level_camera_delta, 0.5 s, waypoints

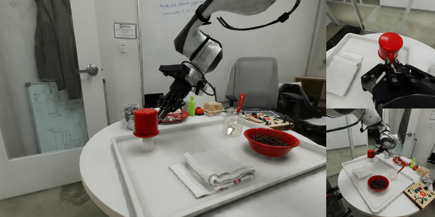R -14 189 620, -58 66 -48, -62 3 78, 13. Camera 311, 0 25 97, 100 1 0

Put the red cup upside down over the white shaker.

R497547507502500501487
